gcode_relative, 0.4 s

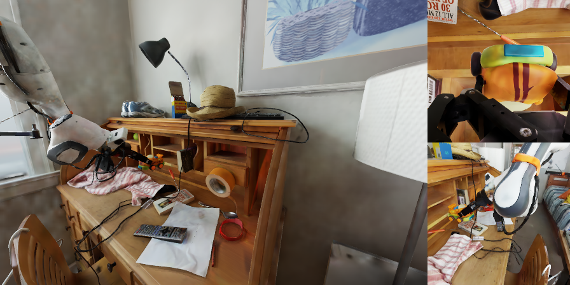R 632 84 207, 79 4 -62, -4 100 1, 77. Camera 318 -598 435, 77 61 -19, 62 -79 1

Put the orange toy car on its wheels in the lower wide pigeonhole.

G91 G1 X5.5 Y8.7 Z0.1 A-0.3 B-0.3 C0.2 S36.5
